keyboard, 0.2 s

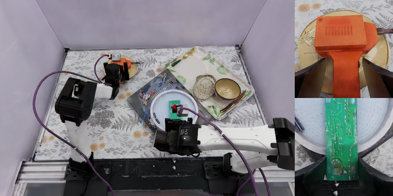R 115 739 272, 7 69 72, 100 -8 -2, 55. L -177 785 650, -1 34 94, 100 -1 1, 66. Camera 847, -2 86 51, 100 2 0

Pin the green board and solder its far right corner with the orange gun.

R> x15 L> f2 x41
